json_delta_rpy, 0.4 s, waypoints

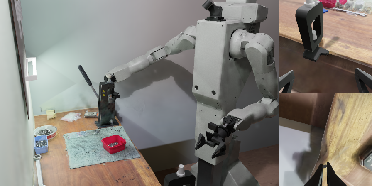R 261 -738 63, -4 7 -100, 99 -12 -4, 7. L 445 238 178, 92 -1 -38, -1 -100 2, 89. Base. Head -58 50. Camera 1435 880 886, -63 -70 -34, -74 67 0

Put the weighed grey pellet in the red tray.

{"right": {"position": {"x": -45.2, "y": 147.5, "z": 6.7}, "rotation": {"roll": -2.4, "pitch": 1.1, "yaw": 6.3}, "grip": 0.01}, "left": {"position": {"x": 0.0, "y": 0.0, "z": 0.2}}}
